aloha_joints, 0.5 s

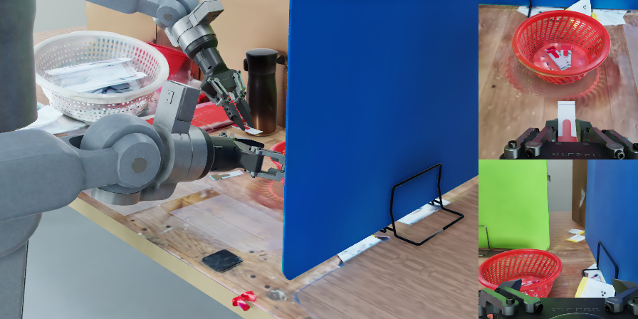R joints -98 80 34 127 9 -13 -5, 417 -215 136, 95 14 -27, 14 -99 -1, 103. L joints -11 -41 62 -86 -48 21 39, 524 64 87, 15 -65 -74, -98 -21 -1, 21. Camera -112 -908 483, 50 78 -38, 84 -54 -1
[-0.197, -0.715, 1.087, -1.505, -0.843, 0.359, 0.676, 0.21, -1.715, 1.401, 0.592, 2.211, 0.162, -0.218, -0.086, 1.00]

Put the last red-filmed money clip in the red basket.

[-0.223, -0.829, 1.068, -1.490, -0.866, 0.476, 0.634, 0.15, -1.715, 1.401, 0.592, 2.211, 0.162, -0.218, -0.086, 1.00]
